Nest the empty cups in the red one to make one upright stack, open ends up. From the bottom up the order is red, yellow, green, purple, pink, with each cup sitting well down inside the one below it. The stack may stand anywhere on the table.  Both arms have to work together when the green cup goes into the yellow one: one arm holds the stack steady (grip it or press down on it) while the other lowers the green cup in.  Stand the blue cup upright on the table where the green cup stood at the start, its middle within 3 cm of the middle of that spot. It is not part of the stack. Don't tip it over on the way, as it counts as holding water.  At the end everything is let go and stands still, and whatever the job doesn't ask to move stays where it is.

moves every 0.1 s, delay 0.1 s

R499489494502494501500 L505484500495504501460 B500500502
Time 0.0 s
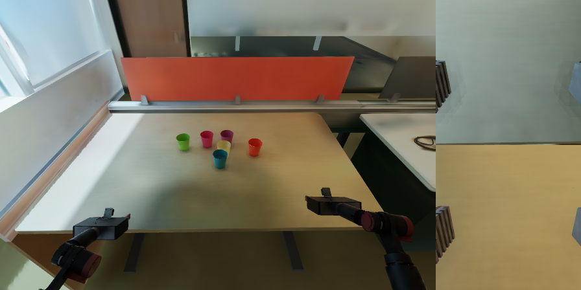C539 R598676378500568574600501499071e603639253 L401688366501565576600500499070e395641239 E500539

R500476490505489501500 L509469499491508502460
R502474484506488501500 L517464501490510502465
R500475481505488501500 L523469501489510503477
R500476479505487501500 L526470502490509503489
R500475478506487501500 L527471501490509502500
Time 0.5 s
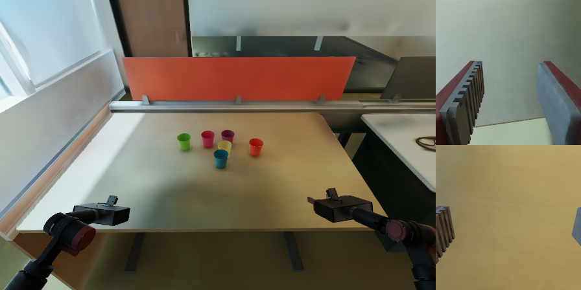C539 R595666370482561577598503520071e614638244 L409673365509577563599501485030e388638254 E500539

R500476477505488502500 L527471501490509502500
R499476477505488502500 L527471502490509502500
R499475477506487501500 L528470502490510502500
R499475477506487501500 L527471502490510502500
R501485488503493501500 L515482502495505502500
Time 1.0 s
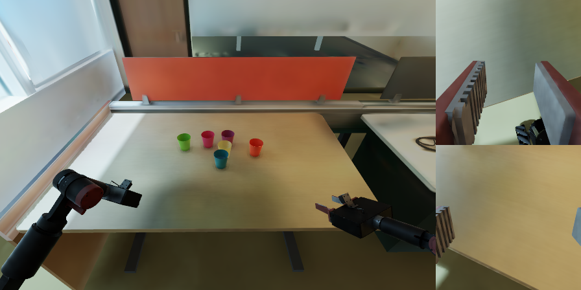C539 R593654357461553576590503544071e627634233 L425658365516588544594500467028e391630275 E500539

R503495498 L503494502
R504497502 L498501501
R503497502 L498501501
R502497502 L498501501
R501498501
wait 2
B505499499
B510498498
B514497497
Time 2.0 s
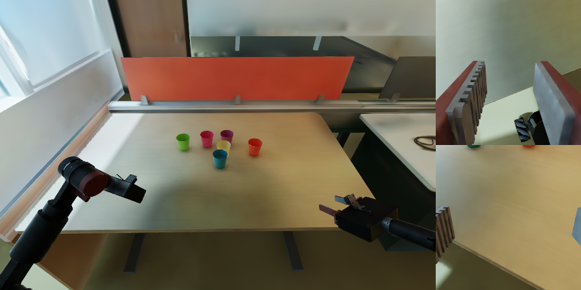C539 R594651355458551575588502547071e631632232 L428655365517589541593499464027e393627282 E500539

B517495496
B518495496
B518494496
B519495496
B519495496
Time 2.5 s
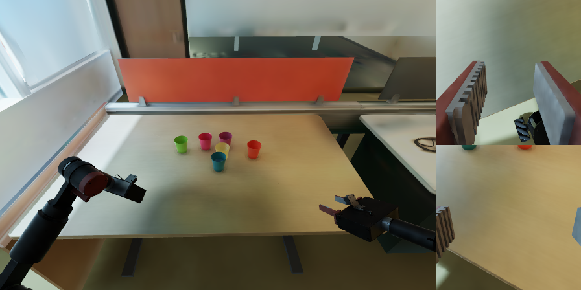C540 R592650353458551575588502547071e629630229 L427653364517589541593499464027e392626280 E500539

B519495495
B518495495
B518494495
B518494495
B518494496
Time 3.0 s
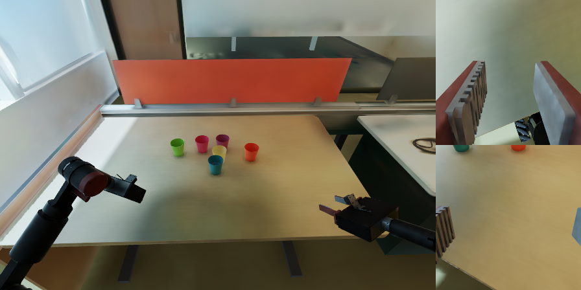C539 R594650357459551576589502546071e629631233 L429653369517589541593499463027e393626286 E500539

B518495496
B518495496
B518495496
B519495495
B519495495
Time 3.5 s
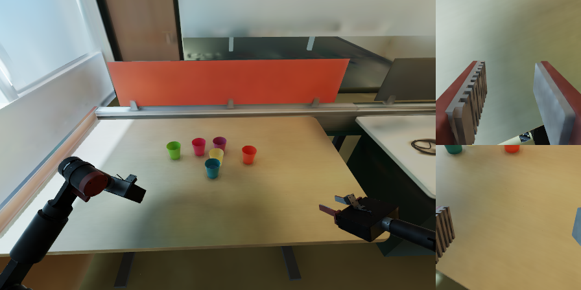C540 R591651355458551575588502547071e627632231 L425655365517589541593499464027e390627281 E500539

B519495496
B518495496
B518494496
B518494496
B518494495
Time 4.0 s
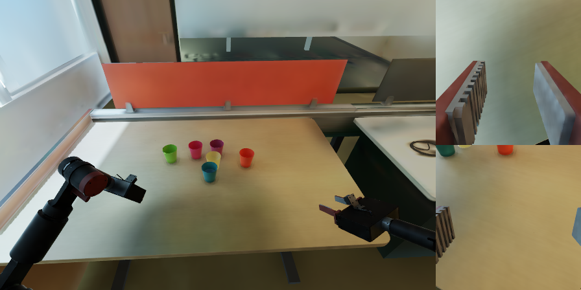C539 R593649354459551575588502547071e629630230 L427653365517589541593499463027e392625281 E500539

B519495495
B519495495
B519495495
B518495496
B518495496
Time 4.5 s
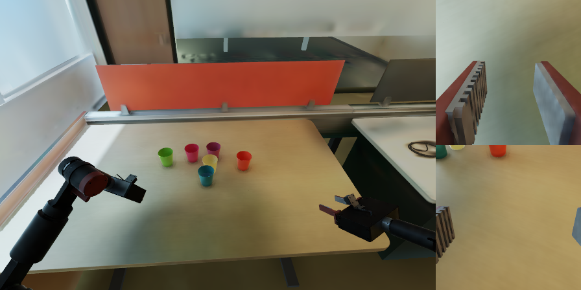C538 R592645358458551575588502547071e629626234 L426649368516589541593499464027e392621284 E500539

B518495496
B518495496
B519494495
B519494495
B519494495
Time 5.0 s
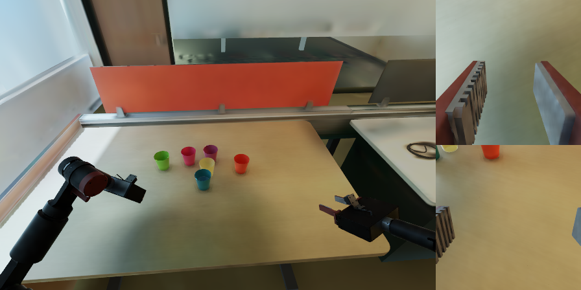C539 R594649355458551575588502547071e631630231 L428653365516589541593499464027e394625281 E500539

B518495495
B518495496
B518495496
B518495496
B519495496
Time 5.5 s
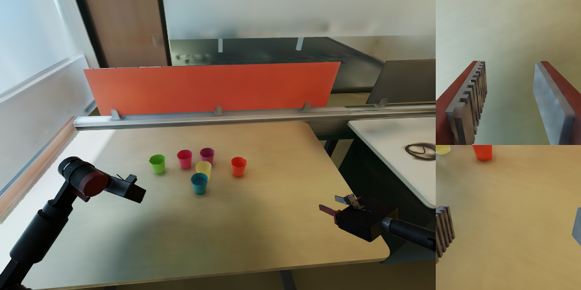C538 R593649357458551575588502548071e630630234 L427652366516589542593499464027e393625282 E500539

B519495495
B519495495
B518494495
B518494495
B518494496
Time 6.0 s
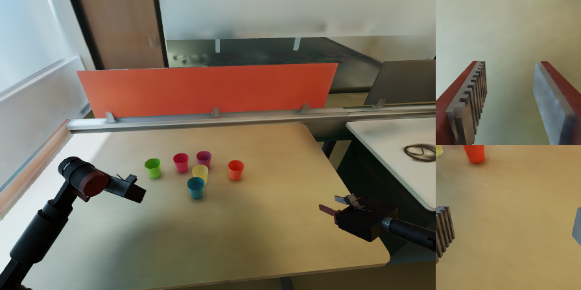C539 R593649355458551575588502547071e630629231 L428652365516589541593499464027e393625281 E500539

B518495496
B519495496
B519495495
B519495495
B518495495
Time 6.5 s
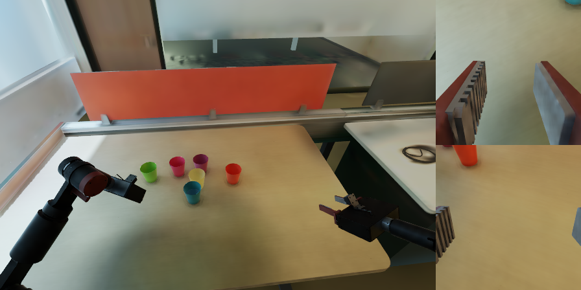C539 R593650357458551575588502548071e631631234 L427653365516589542594499465027e393626281 E500539

B518495496
B518495496
B518495496
B519495495
B519495495
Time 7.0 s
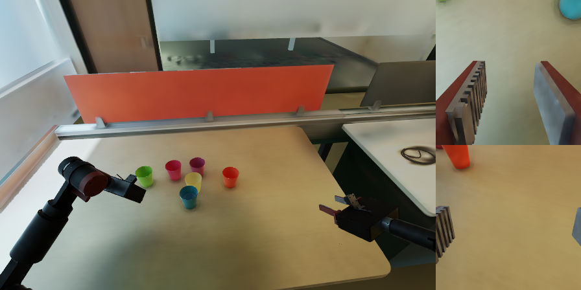C539 R594650356458551575588502548071e632631233 L429653365516589542593499465027e394626282 E500539

B519494495
B518494496
B518494496
B518495496
B518495496
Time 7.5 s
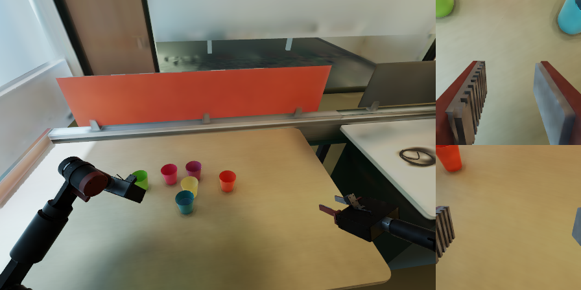C539 R596651354458551575588502548071e634632231 L431655364516589542593499465027e396627280 E500539

B519495495
B519495495
B519495495
B519495495
B518495496
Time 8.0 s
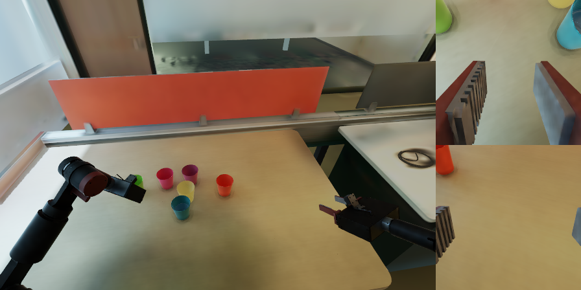C538 R594642356459551576589502546071e629623232 L429645369517589541593499462027e393618286 E500539

B518495496
B518495496
B518495496
B519495495
B519494495
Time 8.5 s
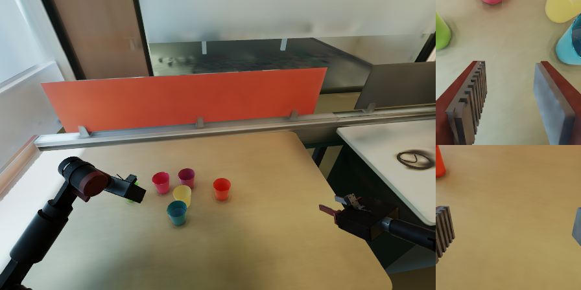C539 R595651355458551575588502548071e632632231 L429654364516589542593499464027e394627281 E500539

B519494495
B519494495
B518495496
B518495496
B518495496
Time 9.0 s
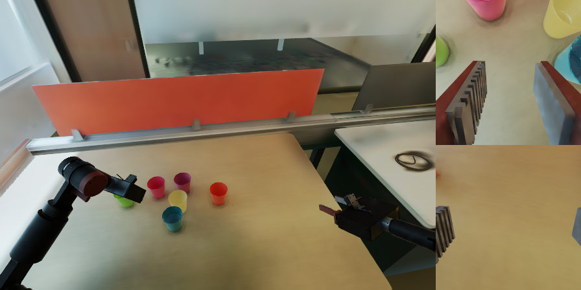C539 R598651353458551575588502547071e635631230 L433654364517589541593499464027e398627280 E500539

B518495496
B519495495
B519495495
B519495496
B519495496
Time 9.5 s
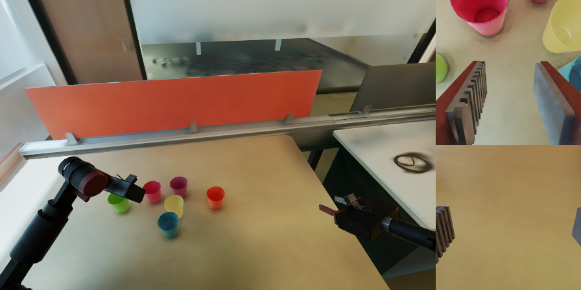C541 R592655353458551575588502547071e629636229 L426658363517589541593499464027e391631280 E500539

B518495495
B513496497
B509497498
hold
hold
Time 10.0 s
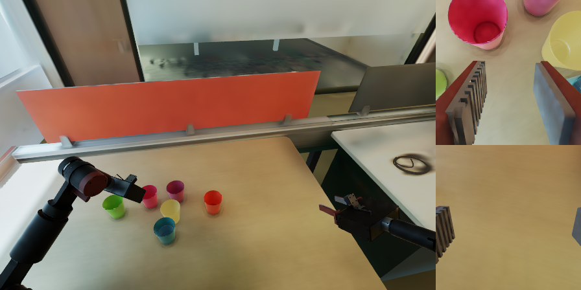C539 R592645355458551575588502548071e629626231 L426648365516589542593499464027e392621281 E500539

hold
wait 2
L511507505500500496500e510503498
L535522516501499490500e534509492
L553533519501498487500e551511487
L547528512501498489500e543508488
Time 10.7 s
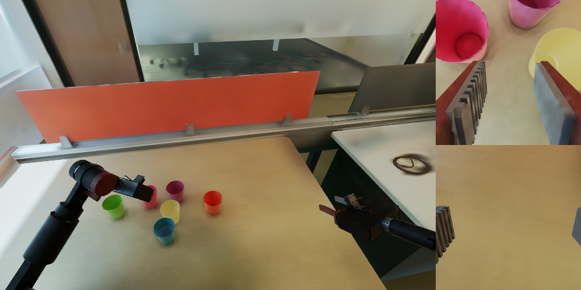C539 R592645355458551575588502548071e629626231 L432652368522588542593494465027e398623279 E500539

L522513504500499495500e519503494
L504503501
hold
hold
hold
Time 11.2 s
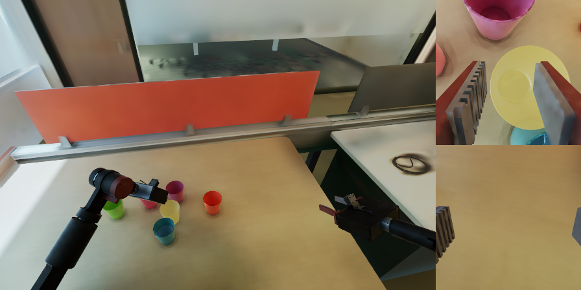C539 R592645355458551575588502548071e629626231 L445660371529586543593485466027e408625276 E500539

L498513501e497502496
L494538503e490506490
L492544501e489506489
L495523499e494504493
L499505500
hold
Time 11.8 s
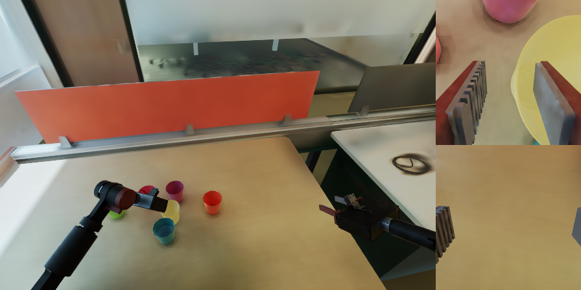C539 R592645355458551575588502548071e629626231 L442673371529586543593486467027e405626273 E500539

hold
hold
L500500500500500500473
L500499500500500500473
L500499500500500500483
L500500500500500500495
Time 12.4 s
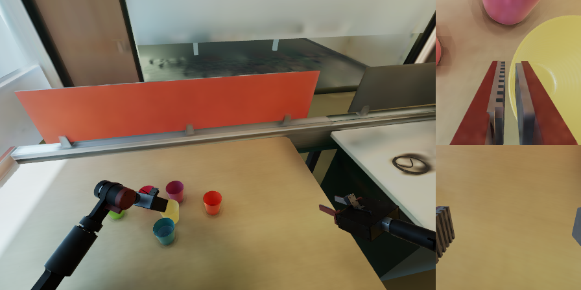C539 R592645355458551575588502548071e629626231 L442673372529586543593486467005e405626274 E500539

hold
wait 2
L505479500500503500498
L509459500500505500498
L523456503501508500498
L535463504501510500498
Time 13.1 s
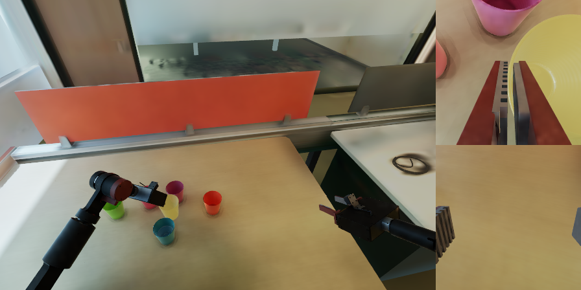C539 R592645355458551575588502548071e629626231 L444663372531586541592486462003e406624278 E500539

L541465504501511500498
L541466504500511500498
L524480502500506500498
L506493501
hold
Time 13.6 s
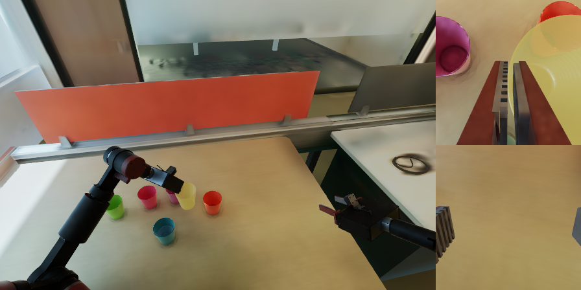C539 R592645355458551575588502548071e629626231 L461647373538585537584485448003e413616288 E500539

hold
hold
L514497502e510496503
L546488506499500499498e533485510
L570477507e550475514
L561476504e542477510
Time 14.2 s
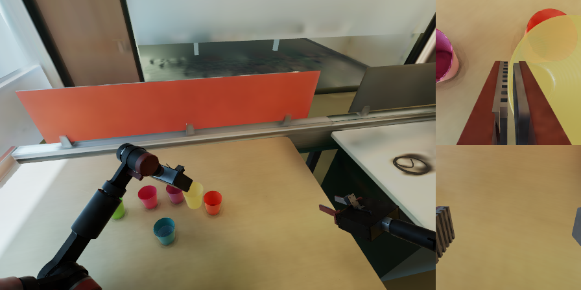C539 R592645355458551575588502548071e629626231 L468647374536586536585485449003e418614289 E500539

L528487502e519489504
L505496501
L500500500
hold
hold
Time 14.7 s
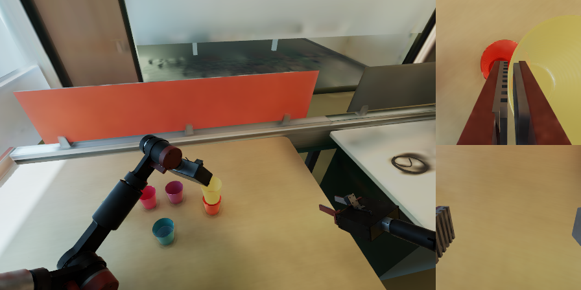C539 R592645355458551575588502548071e629626231 L485641375538585536584484448003e429608292 E500539

L501505506e498498503
L502518519500501500498e493492510
L499527528e489487515
L496521524e491489513
L497508511e496495506
L499501503
